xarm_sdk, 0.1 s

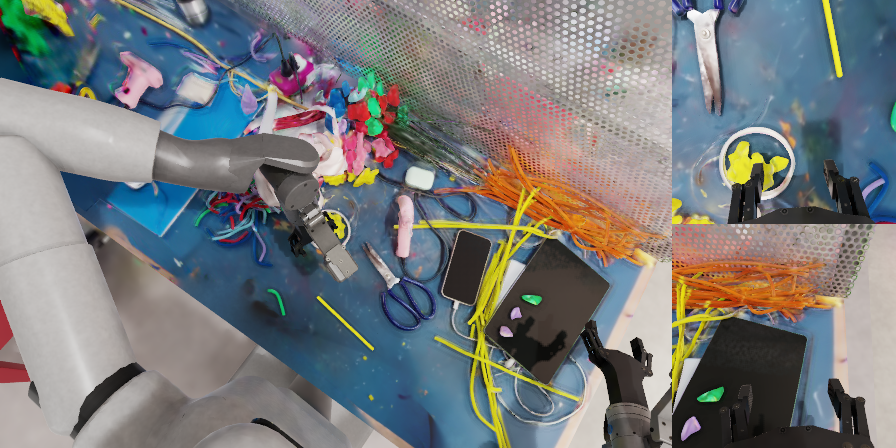R 471 -332 118, 81 21 -55, 25 -97 -1, 72. L 301 188 57, -8 -20 -98, -96 29 2, 58. Camera 201 62 846, 19 14 -97, 60 -80 0
right.set_servo_cartesian([470.7, -332.2, 118.0, -179.3, -56.4, 13.9])
right.set_gripper_position(849)
left.set_servo_cartesian([301.3, 188.1, 57.1, 178.8, -12.4, -106.8])
left.set_gripper_position(679)

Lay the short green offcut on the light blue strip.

right.set_gripper_position(850)
left.set_servo_cartesian([236.0, 186.7, 56.6, 178.6, -18.6, -115.2])
left.set_gripper_position(687)
